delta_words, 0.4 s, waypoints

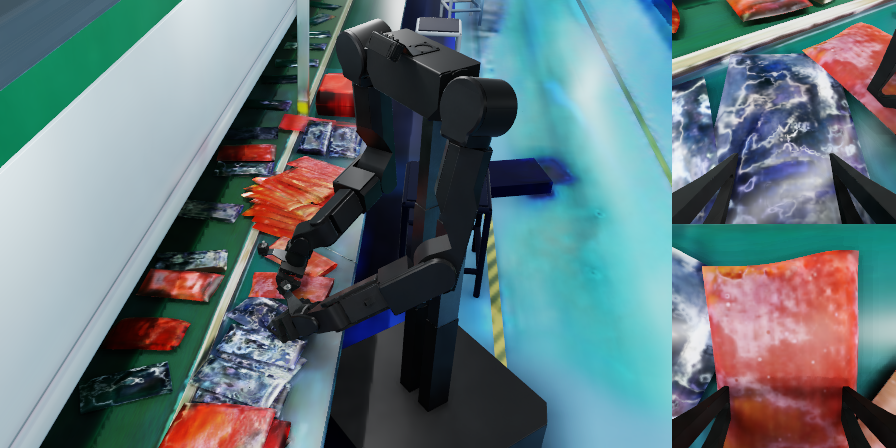R -135 1205 1470, -31 95 3, 14 1 99, 78. L -145 1213 1328, -65 56 52, 63 0 78, 68. Base. Camera 1225, 0 56 83, 100 0 0

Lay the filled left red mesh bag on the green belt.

R right 1 up 3 away 1 close 41 L left 1 up 2 tipright 1 close 41 B500500500
